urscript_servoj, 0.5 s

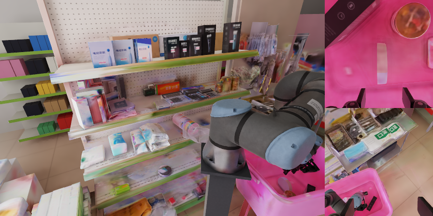R joints -71 -53 -113 -78 81 16, 373 -358 108, 46 0 -89, 1 -100 1, 88. L joints -132 -174 -82 -9 99 119, 418 -196 -722, 16 6 -98, -33 94 0, 55. Camera -504 397 146, 88 22 -43, 23 -97 -5
servoj([-1.2419, -0.9322, -1.9668, -1.3585, 1.4158, 0.2725]) # right
rq_move(0) # right
servoj([-2.2991, -3.0285, -1.4310, -0.1652, 1.7238, 2.0788]) # left
rq_move(95) # left

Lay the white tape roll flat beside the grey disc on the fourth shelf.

servoj([-2.2874, -3.1931, -1.2641, -0.1658, 1.7225, 2.0892]) # left
rq_move(93) # left
